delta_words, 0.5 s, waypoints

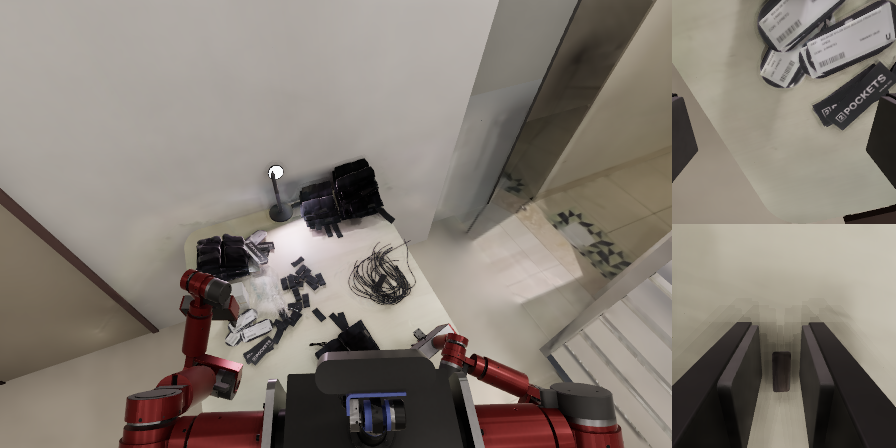R 253 1214 419, -20 94 28, 81 0 59, 18. L -404 1068 451, 0 100 0, 100 0 0, 78. Camera 1232, -2 78 62, 100 3 0

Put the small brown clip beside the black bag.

R left 1 down 1 away 2 open 1 L close 1
